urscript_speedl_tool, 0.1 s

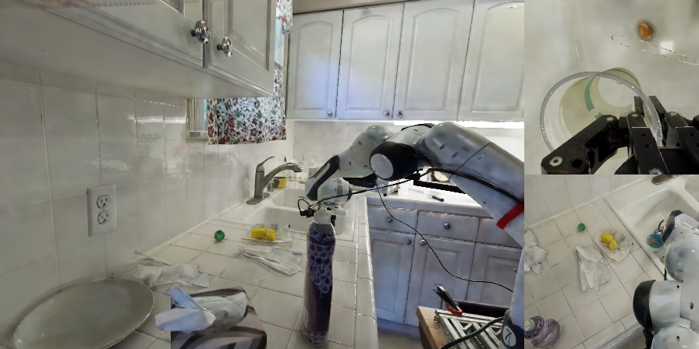R 278 501 1089, -9 98 -18, 44 20 87, 7. Camera 575, 1 16 99, 100 -3 0

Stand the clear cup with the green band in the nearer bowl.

speedl(in_tool([0.003, -0.003, -0.003, 0.03, -0.03, -0.02]), a=5)
rq_move(156)
